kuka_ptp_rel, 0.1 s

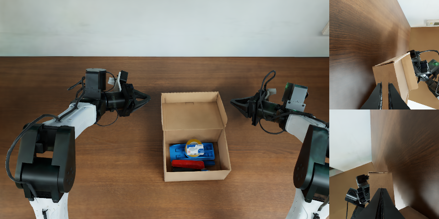R joints -16 127 78 -2 -64 57, 501 -230 88, 51 79 -34, -40 -13 -91, 1. L joints -6 127 84 -1 56 -46, 505 62 100, 32 -86 -39, 8 -39 92, 8. Camera 35 17 868, 49 -2 -87, -1 -100 2

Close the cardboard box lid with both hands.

L: PTP_REL {A1 -0.05, A2 0.07, A3 0.60, A4 -1.78, A5 -0.25, A6 0.29}
L: GRIP(6.3)
